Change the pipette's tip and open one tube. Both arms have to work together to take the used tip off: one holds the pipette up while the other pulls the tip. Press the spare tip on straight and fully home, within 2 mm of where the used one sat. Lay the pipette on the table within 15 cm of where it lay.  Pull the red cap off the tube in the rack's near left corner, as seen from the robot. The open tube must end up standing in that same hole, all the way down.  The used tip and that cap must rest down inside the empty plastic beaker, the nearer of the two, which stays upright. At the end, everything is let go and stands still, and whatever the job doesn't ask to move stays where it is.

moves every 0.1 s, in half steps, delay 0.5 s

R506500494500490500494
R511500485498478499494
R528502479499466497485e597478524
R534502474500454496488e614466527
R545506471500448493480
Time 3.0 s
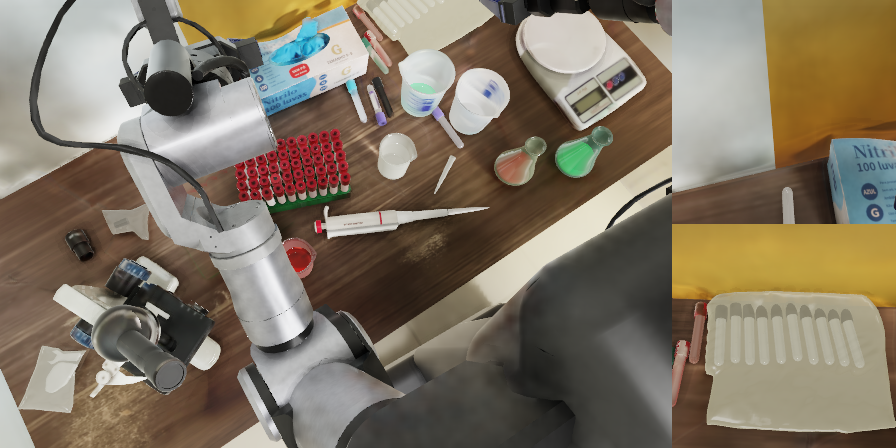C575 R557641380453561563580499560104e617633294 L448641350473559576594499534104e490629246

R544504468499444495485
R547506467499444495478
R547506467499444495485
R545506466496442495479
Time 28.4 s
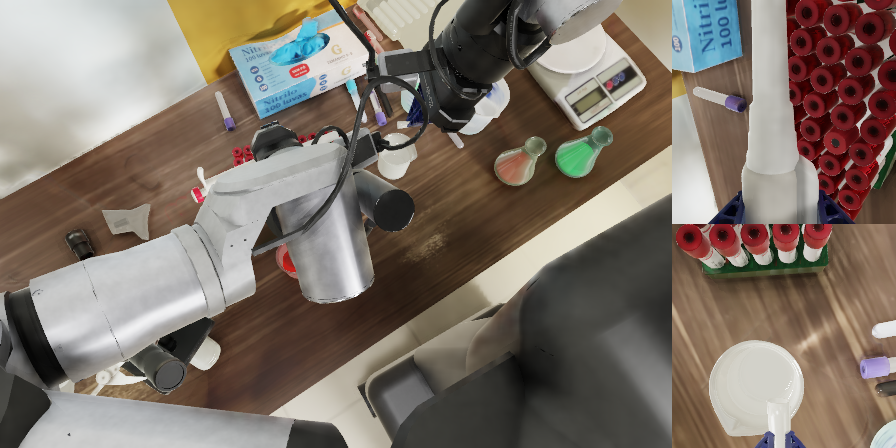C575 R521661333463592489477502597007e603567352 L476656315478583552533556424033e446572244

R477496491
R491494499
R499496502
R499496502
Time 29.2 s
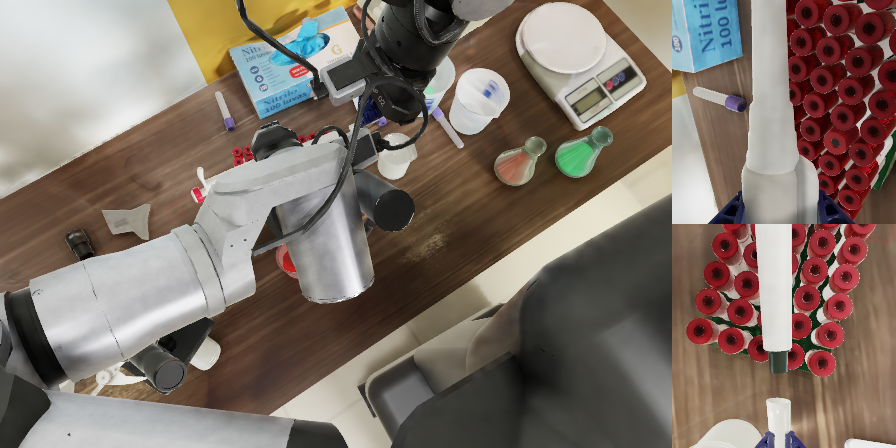C575 R505660332465592481451500587007e589572349 L476656315478583552533556424033e446572244

R492500493
R486498487
R484498488
R485498494
R487500495
R488498493
R486498492
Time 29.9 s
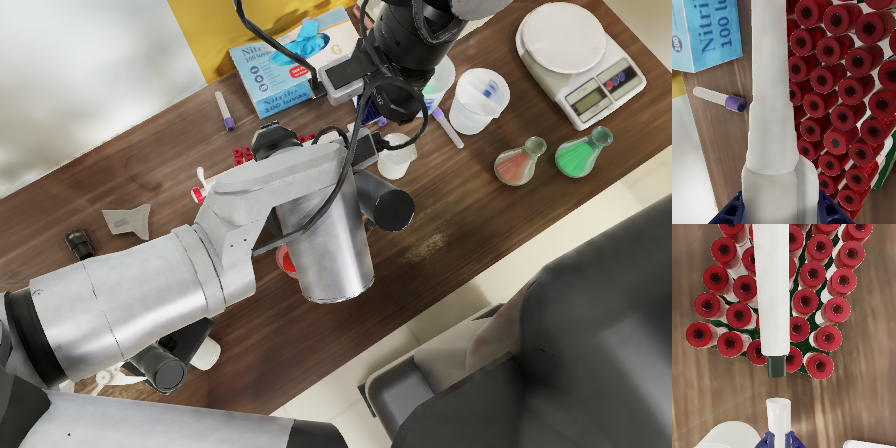C575 R504659331465592481451500587007e588571349 L476656315478583552533556424033e446572244

R487498490
R491498492
R494498494
hold
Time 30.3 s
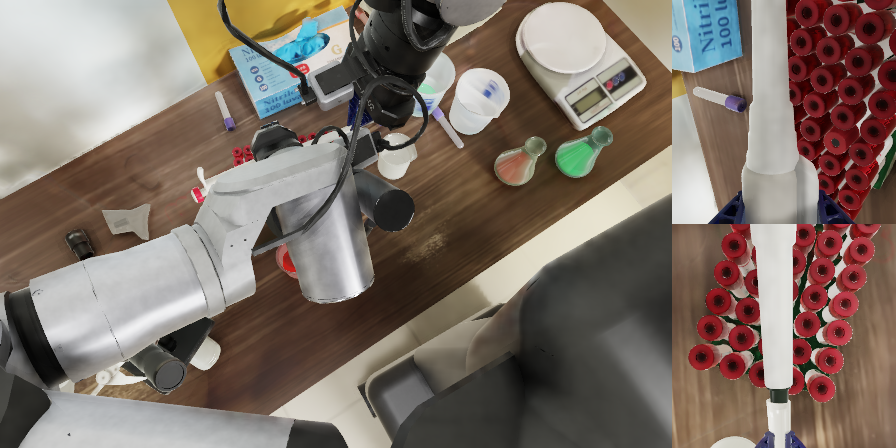C575 R502659330465592481451500587007e585571348 L476656315478583552533556424033e446572244

hold
hold
hold
R498500499500498500518
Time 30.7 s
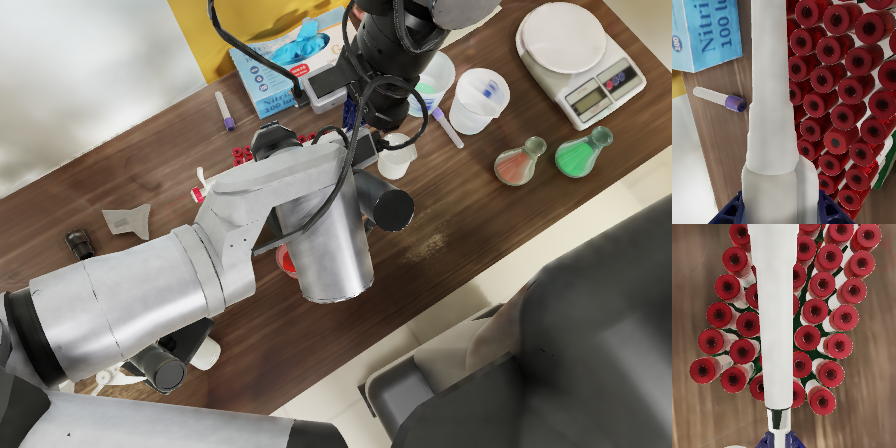C575 R500659329466592481451500587007e584571347 L476656315478583552533556424033e446572244

R498500499500498500518
R500500500500500500513
hold
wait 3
R516484509
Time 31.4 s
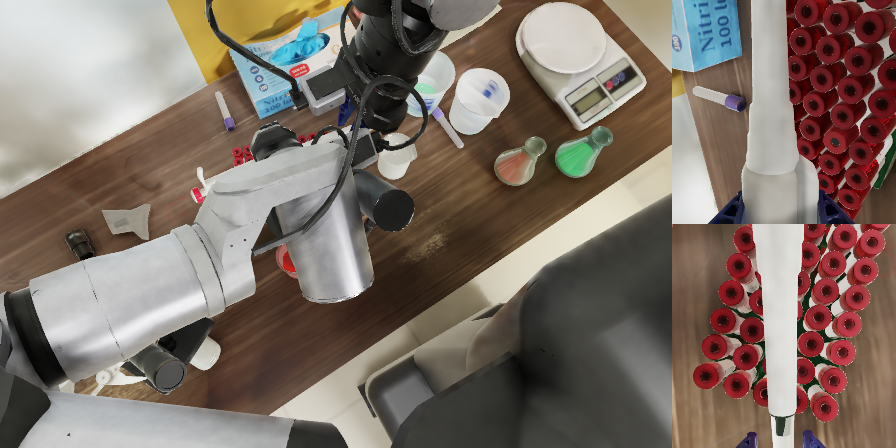C575 R500659328465592480451500587023e583571347 L475656315478583552533556424033e446572244

R528468516
R549458527503506511500
R566458530507514520500
R592472529510524534500 L526502495493502496490
R600484524513528545500 L550502490485504489490
R576498501505516526500e626522490 L537498496491504492490
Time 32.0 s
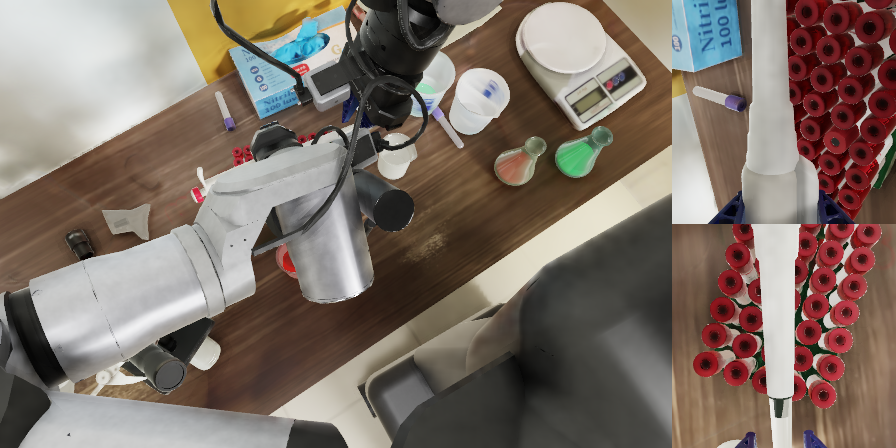C575 R502657329466592481451500587023e587570348 L475656315478583552533556424033e446572244

R574496500506518529506e632540468 L560498493481504489490
R589484527512530547505 L603504479465508480490
R620490529513538554505e697550397 L629496485464512474490
R627486528515540557500e689552363 L627500482461510472490
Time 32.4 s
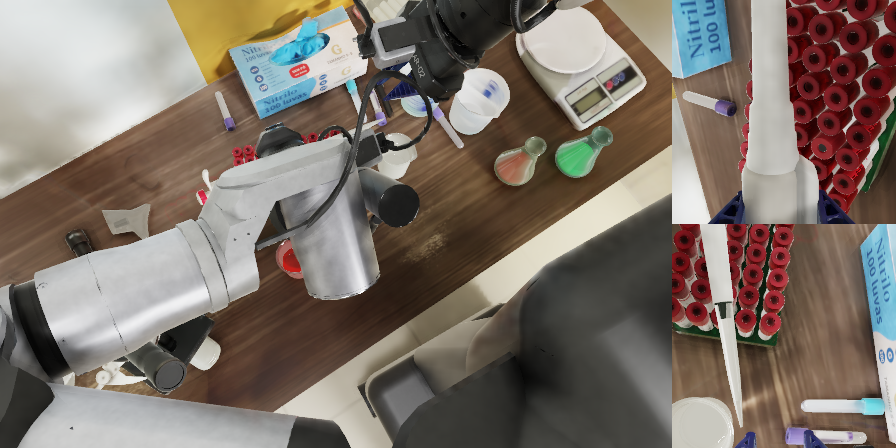C575 R515648339445584495467483593023e611565352 L479657314481585549534552422033e447572246

R637492520517544561500e682570319 L611510484465510477490
R651498515521548568500e672598253 L592520489472508481490
R659510498522550569500e643626176 L557554485480510486490
R680528497524556565500e611598199 L531582486490512489490
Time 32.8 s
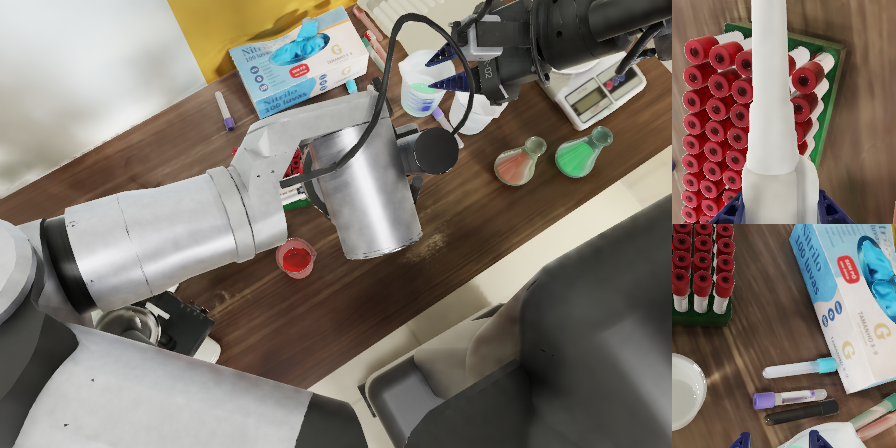C575 R532646345425564514491469595028e642573343 L500658309497596528535528410033e451573258

R709556516525562545500e584544255 L507606476492512493490
R733582537523570525500e564478340 L499612478496512495490
R709580539515562506500e556420463 L492592482497506498490
R654546530513546501500e556404567 L497566485498504499490
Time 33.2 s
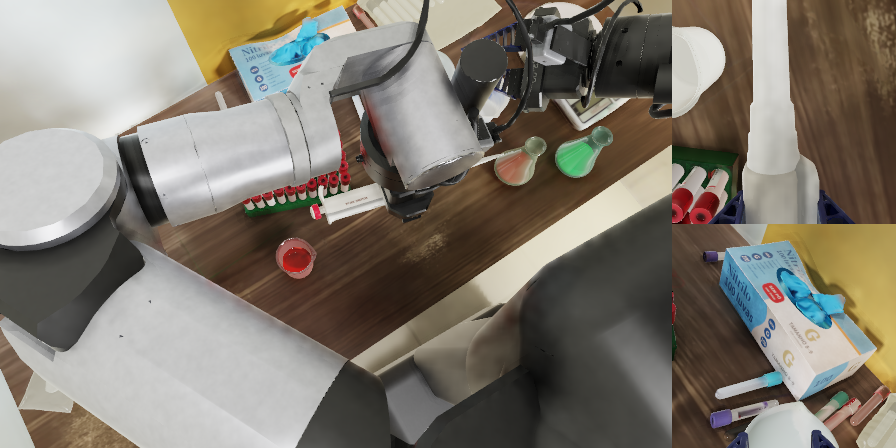C575 R536640344409533527515467593029e660589319 L520662307513599508529504404033e458578269

R609524527512536500500e555410620 L500546493
R579516523508528498500e552420641 L500540493
R558518520505520496500e545430649 L498524496
R544520519501516494500e535442639 L498510496
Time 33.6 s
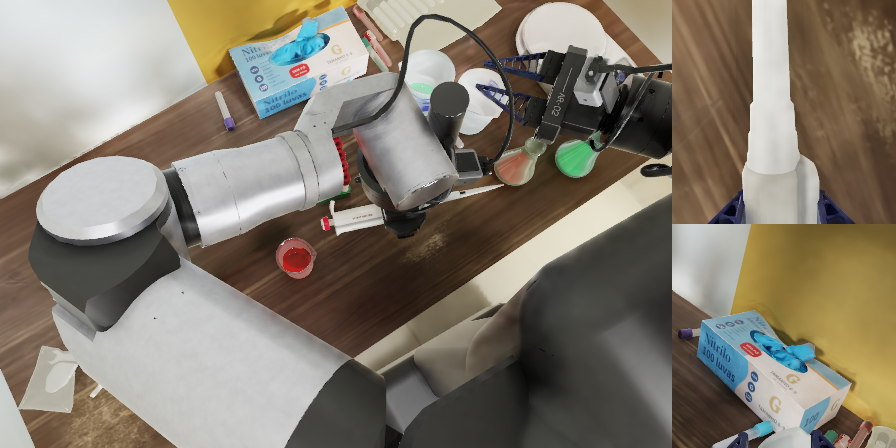C575 R547643342409512539534469589029e665608282 L521681304517598505522501402033e460587269

R540528523501516491500e523456611 L499502497
R536534521498512487500e512470570 L500502496
R518522506498504492500e504486528 L500502496
L500502496
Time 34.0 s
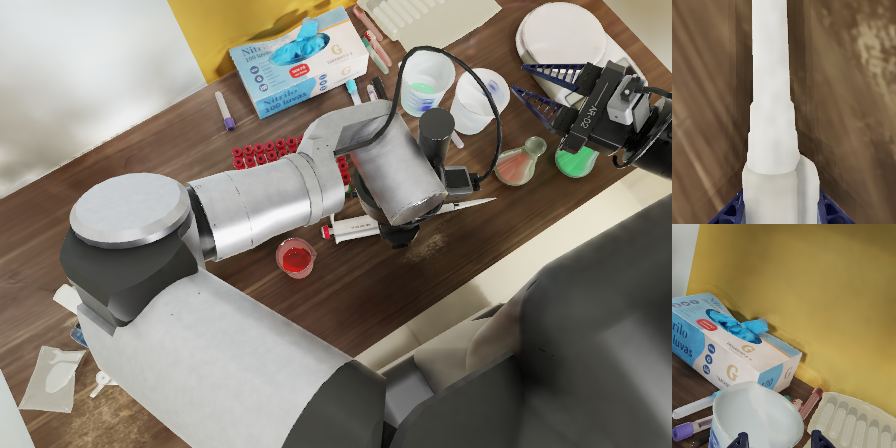C575 R559645343413506549545466583029e668603277 L521689303517598505520501402033e462592268

hold
hold
hold
L499500497498500499514
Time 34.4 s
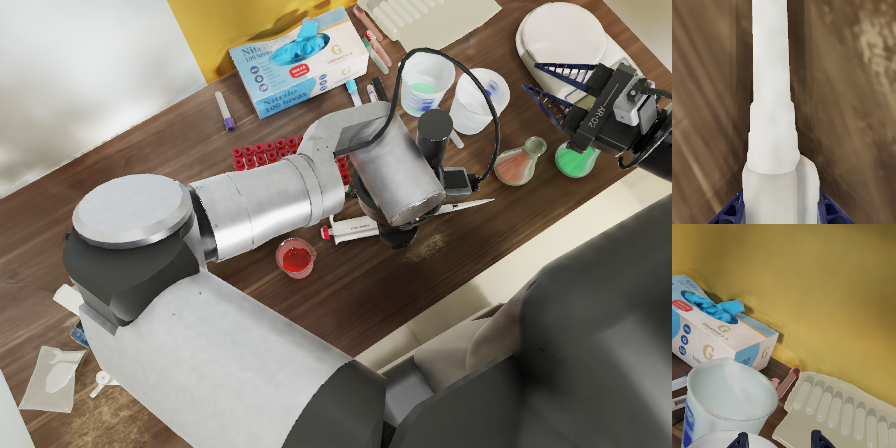C575 R564648346417508555549465580029e671596291 L521690303517598504520501402033e462593268

L499500497498500499514
L497500501500500500512
L498500503
hold
hold
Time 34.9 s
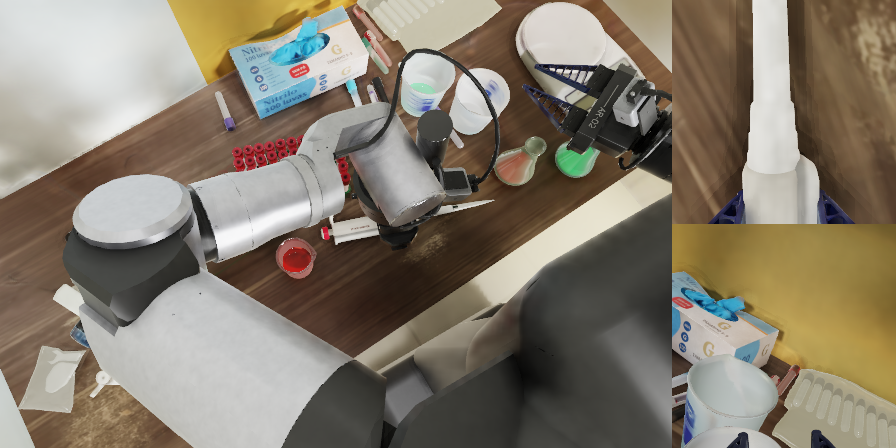C575 R564648346417509555549465580029e671596292 L521690302518598504520500402034e462593268

hold
L499476502500498500500
L499452502
L495414509501486503500
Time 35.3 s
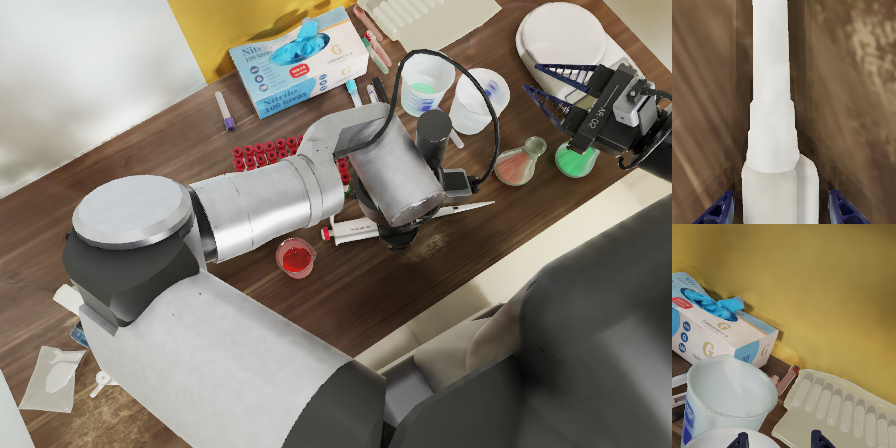C575 R564648346417509555549465580029e671596292 L521690302518598504520500402045e461591268

L492388509500472504500
L479392513501468505500
L465410512501466505500
L433444507500468504496
L410468507501470503500
L382488503498466503491
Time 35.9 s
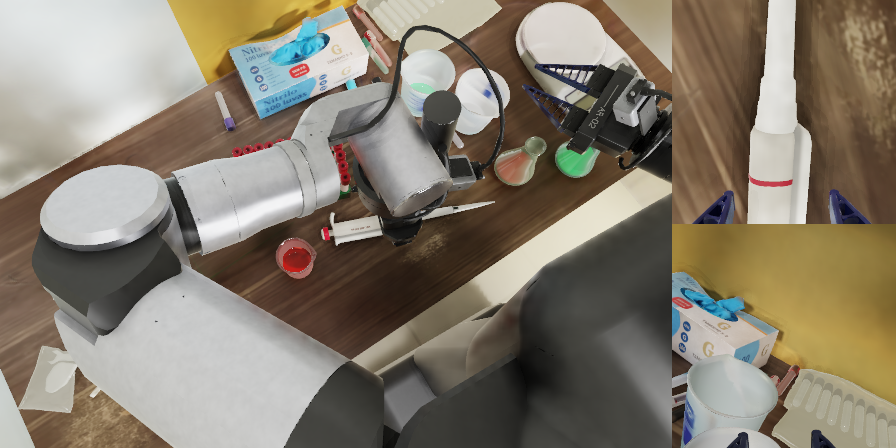C575 R564648346417509555549465580029e671596292 L520678302516599503529499404045e459586267

L372496501498464503493
L363500501498464503490
L365500502499464502493
L372500501498466503491
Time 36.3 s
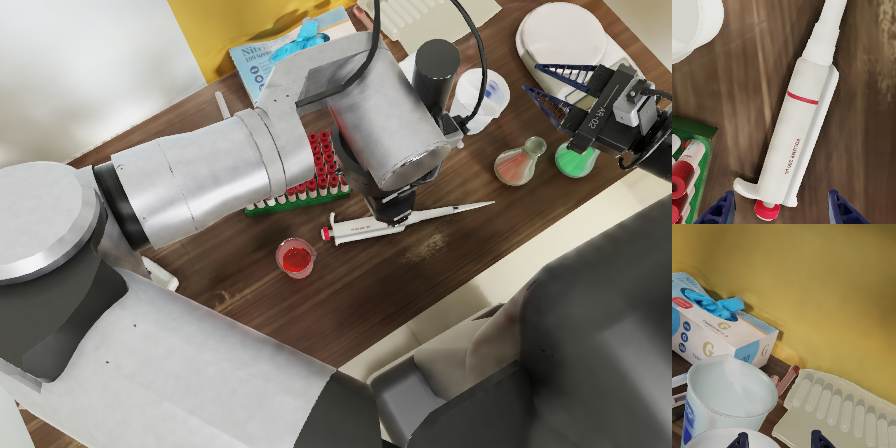C575 R564648346417509555549465580029e671596292 L509663304512599507551500414043e454576263

L382500500498468503494
L414498501499476502494
L439498501499484502500
L474500501500494500500
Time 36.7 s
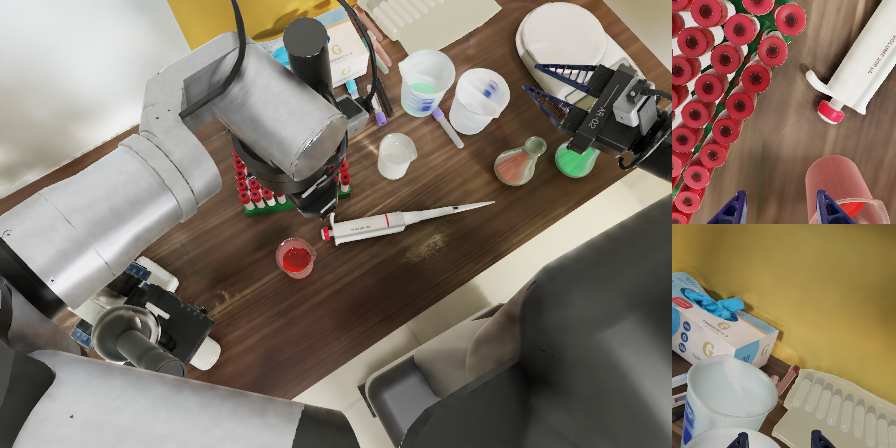C575 R564648346417509555549465580029e671596292 L480662304508599508573500432031e447570249

L491500499
hold
hold
hold
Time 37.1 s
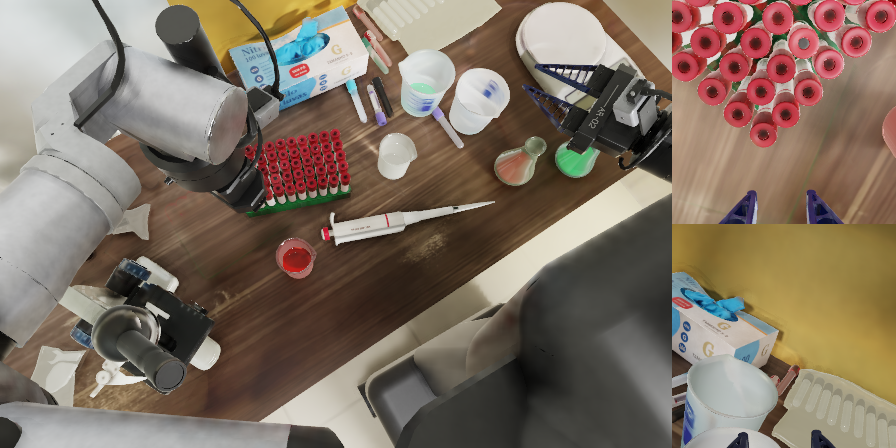C575 R564648346417509555549465580029e671596292 L462662304505600508583500444024e446567243

L507518509
L513536517
L514546515
L509542512
L506536506
L502532501
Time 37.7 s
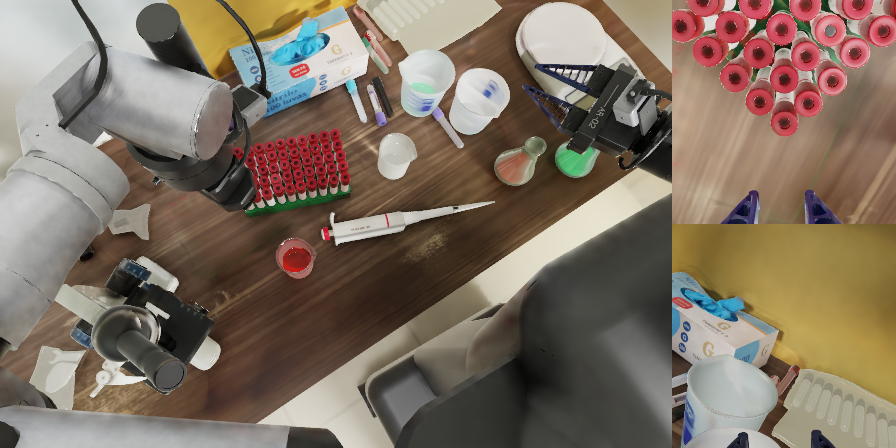C575 R564648346417509555549465580029e671596292 L460662305505600508584500445023e446568243

L499520497
L501508498
hold
hold
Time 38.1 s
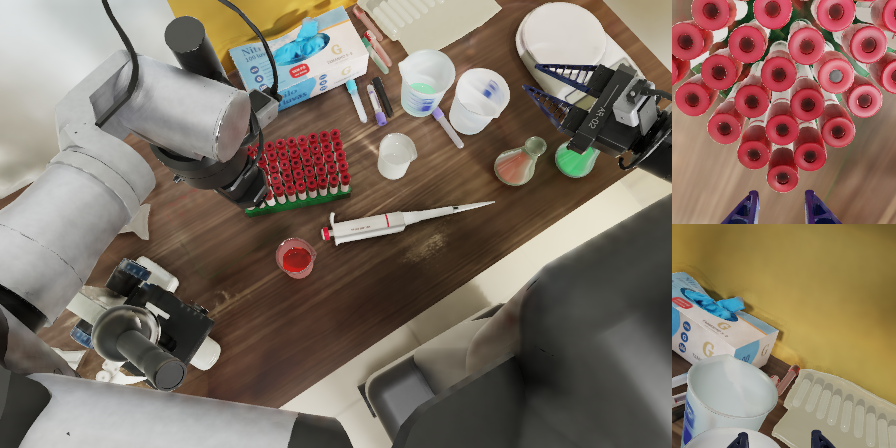C575 R564648346417509555549465580029e671596292 L463670308505600508584500445023e447572247

hold
hold
L500500500500500500477
L499500502500500500477
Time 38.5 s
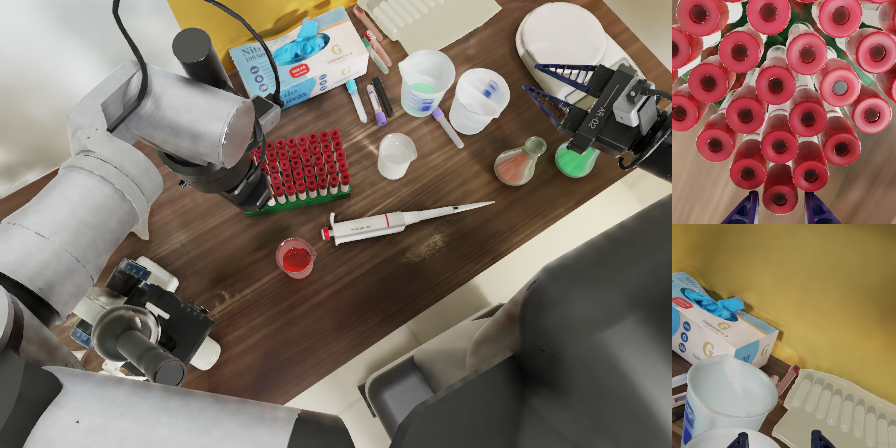C575 R564648346417509555549465580029e671596292 L463673308505600508584500445023e447574248

L499500502500500500487
L500500500500500500487
L500500500500500500487
L500482500
L500466500
L498450503
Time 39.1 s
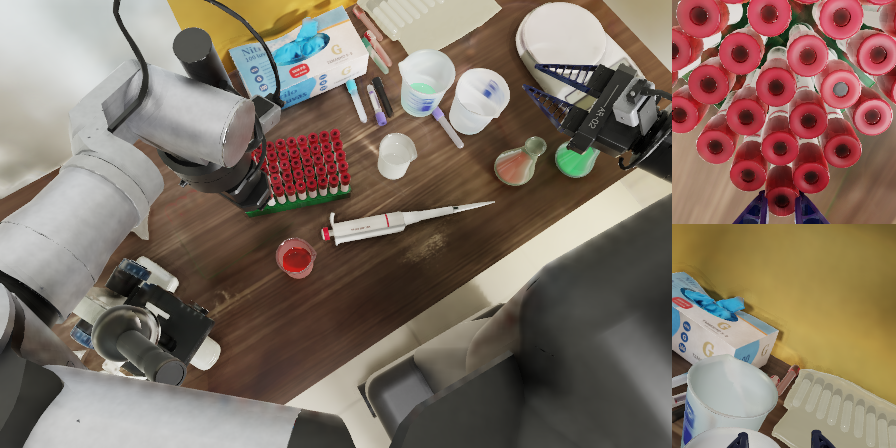C575 R564648346417509555549465580029e671596292 L463673308505600508584500446014e447574248

L499446502
L498420503
L501398503
L509402512
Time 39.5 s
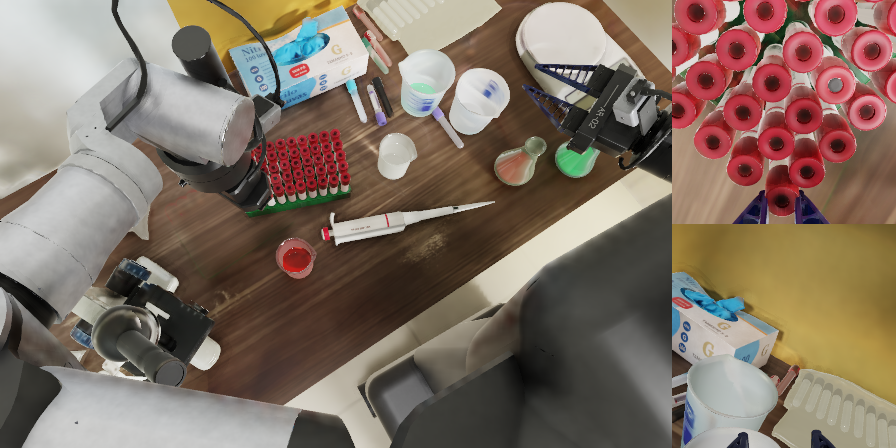C575 R564648346417509555549465580029e671596292 L463671308505600507584500446014e447573247

L520418514
L548448526506500497490
L571470537509498496490
L604488547510498494490
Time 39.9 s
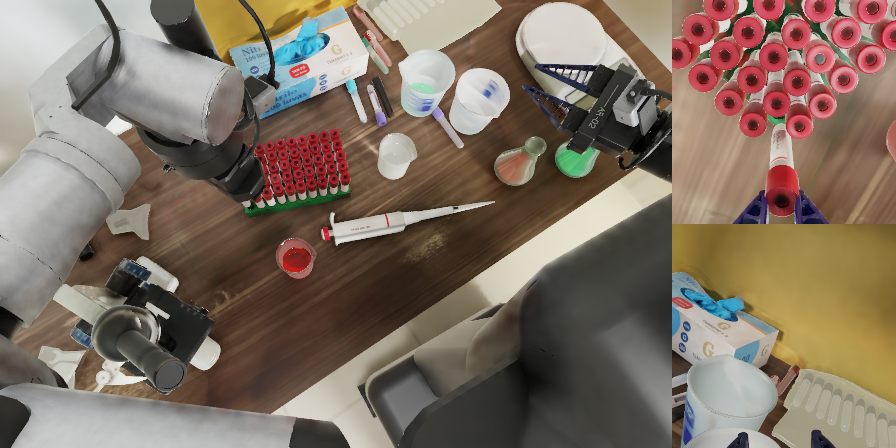C575 R564648346417509555549465580029e671596292 L463658307505600507584499446014e446567246

L620492556513498494490
L627494556514500492490
L625492555513500494490
L624492557513498494490
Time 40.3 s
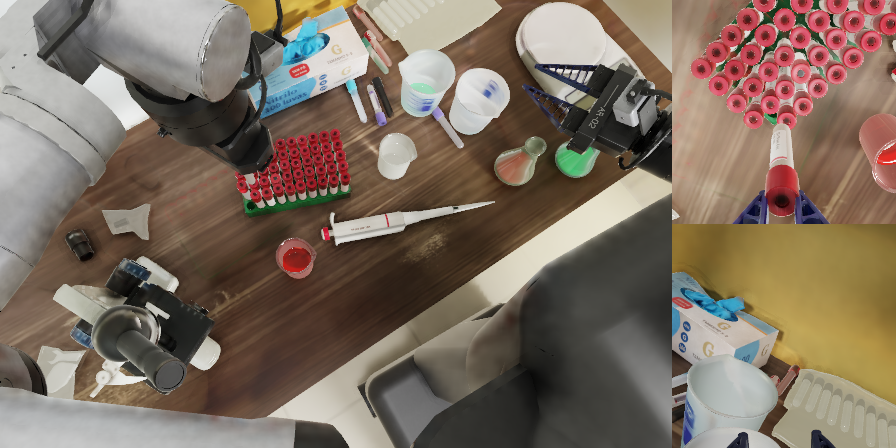C575 R564648346417509555549465580029e671596292 L469644311506599510585500447014e447561247

L626492558514498492490
L624494557513498494490
L623494556513498494490
L623494556511498493490
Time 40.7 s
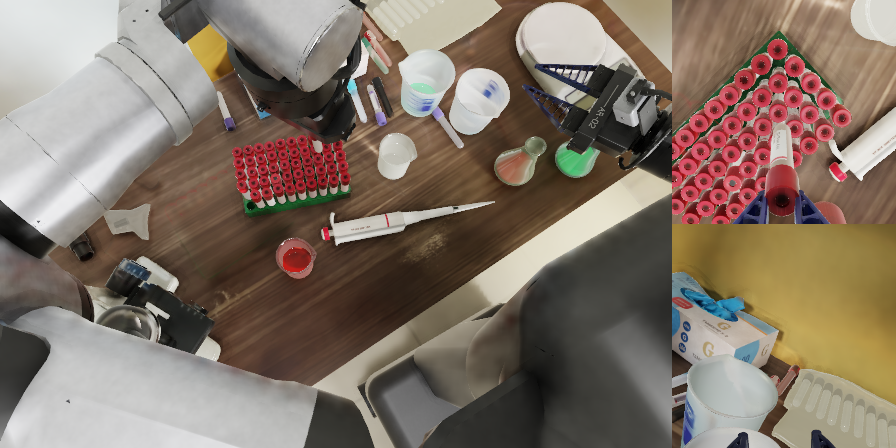C575 R564648346417509555549465580029e671596292 L493643322510598518586500450014e451564259

L622494557511496493490
L614492555513496494490
L603494549512496495490
L576496537507498495490
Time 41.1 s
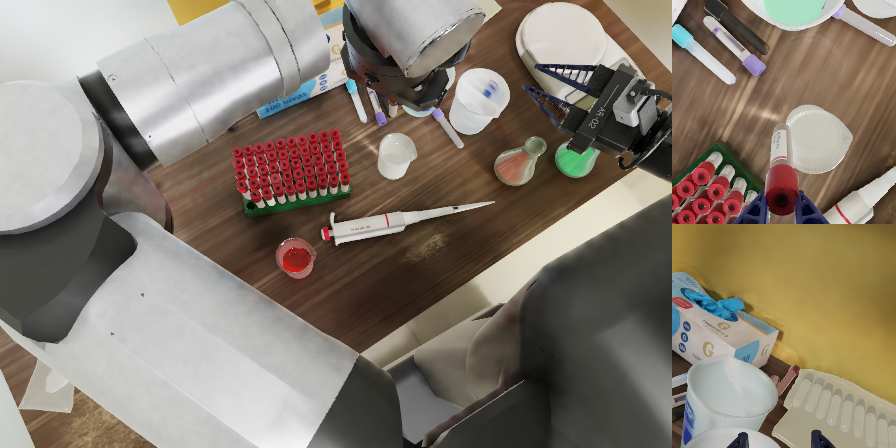C575 R564648346417509555549465580029e671596292 L520642334515595528588501452014e462568275

L550496525505498496490
L519498516
L509498505
L498498503
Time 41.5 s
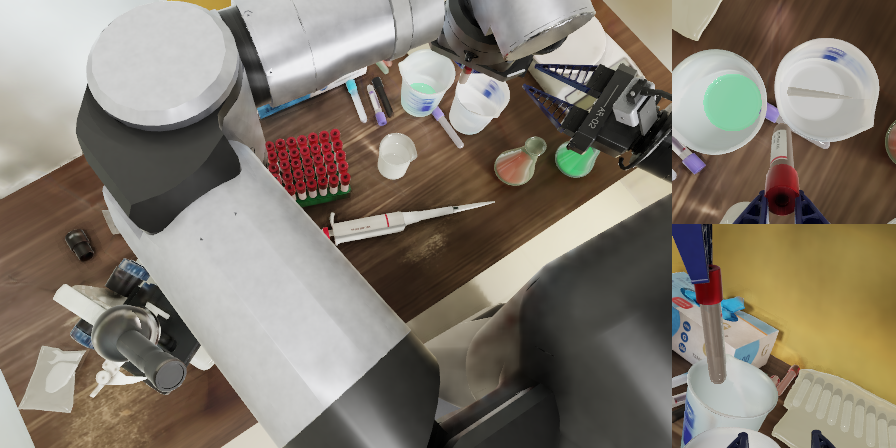C575 R564648346417509555549465580029e671596292 L544641345518591536589500454014e476570288

hold
hold
R484502511
R471504522
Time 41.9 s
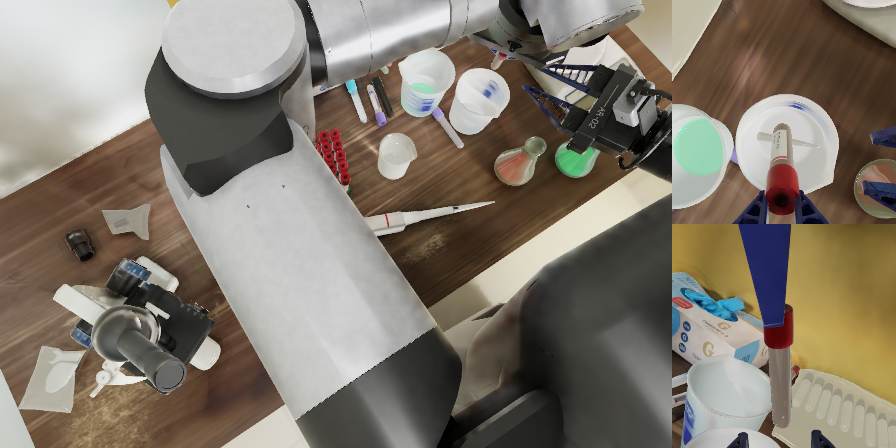C575 R564648346417509555549465580029e671596292 L553641349520590539589499455014e484572292

R459504530e474550469
R456506532e465558456
R467504532
R471502525
R485500514
R497500505e493510484
